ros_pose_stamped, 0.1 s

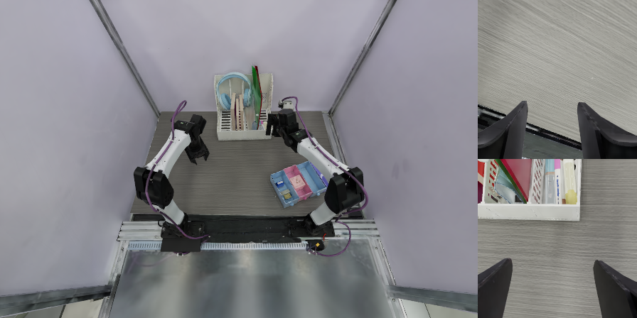R 439 -148 228, 85 12 -52, 6 -99 -14, 70. L 299 221 170, 18 12 -98, 49 -87 -1, 42. Camera -167 10 966, 50 2 -86, 0 -100 -3
right_pose: {position: {x: 0.4393, y: -0.1479, z: 0.2279}, orientation: {x: -0.871, y: 0.008, z: -0.486, w: 0.076}}
right_gripper: {position: 0.0698}
left_pose: {position: {x: 0.2990, y: 0.2207, z: 0.1700}, orientation: {x: -0.961, y: -0.253, z: -0.105, w: 0.033}}
left_gripper: {position: 0.0416}

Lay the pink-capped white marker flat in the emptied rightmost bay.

finished: true
